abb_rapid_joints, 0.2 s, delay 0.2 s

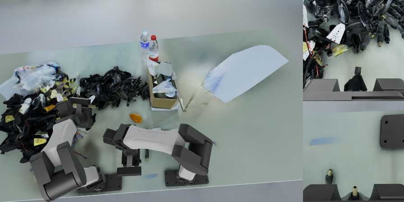R joints 66 92 61 -64 -8 -113, 122 39 56, -16 0 -99, 2 100 -1, 14. L joints 22 78 41 -19 21 27, 292 271 49, 61 -14 -78, -20 -98 1, 21. Camera -97 -44 844, 53 -2 -85, -6 -100 -2
T_ROB_R: MoveAbsJ [66.4,91.7,61.2,-63.6,-8.2,-112.8], vmax, fine, tool0;
T_ROB_R: g_MoveTo 13.9;
T_ROB_L: MoveAbsJ [21.9,78.4,40.9,-18.8,21.1,26.8], vmax, fine, tool0;
T_ROB_L: g_MoveTo 21.3;

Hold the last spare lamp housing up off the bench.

T_ROB_R: g_MoveTo 0.0;
T_ROB_L: MoveAbsJ [20.0,81.5,40.0,-14.6,18.2,24.5], vmax, fine, tool0;
T_ROB_L: g_MoveTo 61.4;
